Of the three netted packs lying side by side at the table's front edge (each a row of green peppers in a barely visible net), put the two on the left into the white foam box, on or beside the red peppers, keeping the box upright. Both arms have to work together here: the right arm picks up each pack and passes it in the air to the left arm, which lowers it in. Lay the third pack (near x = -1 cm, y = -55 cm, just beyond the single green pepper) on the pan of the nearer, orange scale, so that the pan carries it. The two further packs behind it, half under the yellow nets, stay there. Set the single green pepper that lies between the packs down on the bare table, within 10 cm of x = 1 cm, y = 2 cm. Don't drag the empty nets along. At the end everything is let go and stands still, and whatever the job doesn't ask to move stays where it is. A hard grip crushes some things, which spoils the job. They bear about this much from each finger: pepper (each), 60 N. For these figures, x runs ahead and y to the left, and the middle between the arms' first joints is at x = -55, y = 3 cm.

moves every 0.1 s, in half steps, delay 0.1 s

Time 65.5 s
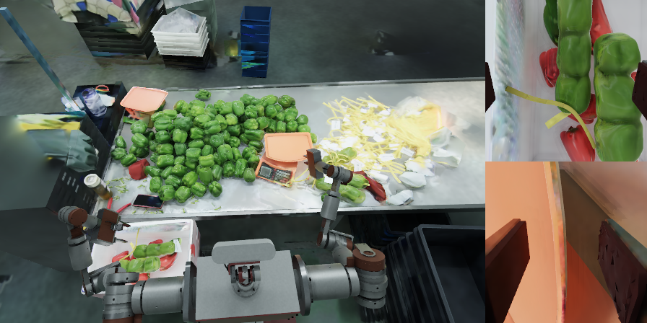C555 R587817472480567572518574436035e592809349 L352814359544590504508501400072e336799299

R498502502500500500465
R500500500500500500465
R500500500500500500484
R500502500500500500487
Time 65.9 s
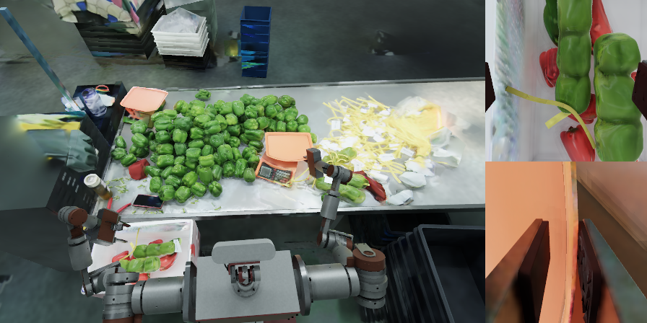C555 R586816473480566572518575436014e592809350 L352814359544590504508501400072e336799299

R500502500500500500488
R500500500500500500488
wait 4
R497494492500502500490
R495490484500504500490
R487496481500506500490
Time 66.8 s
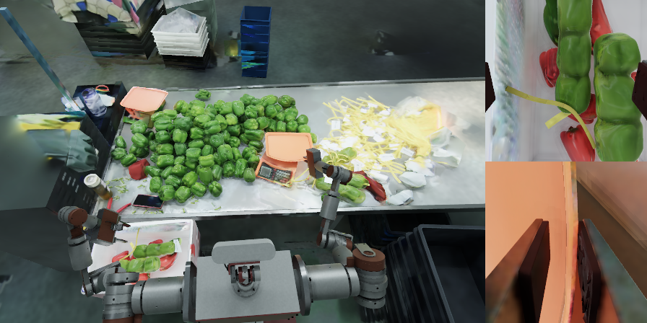C555 R586816472481566572518575436013e591810349 L352814359544590504508501400072e336799299

R483498481500510500490
R481500481500510500490
R481500481500510500490
R479500480500510500490
